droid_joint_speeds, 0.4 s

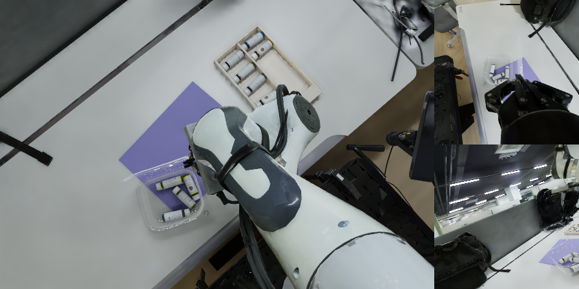R joints -21 -1 8 -151 66 136 42, 443 13 207, 26 58 -77, 93 -36 4, 0. Camera 361 1 1001, 9 -8 -99, -66 -75 0

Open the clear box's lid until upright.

[0.00, 0.09, -0.01, 0.12, -0.04, 0.00, 0.05, 1.00]
